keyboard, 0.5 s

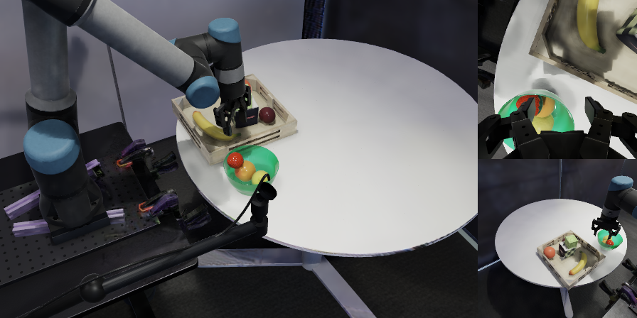R -14 948 1093, 8 99 -7, 58 1 81, 62. Camera 1096, 0 70 71, 100 1 0

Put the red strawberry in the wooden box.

> a1 f3 s24 q3
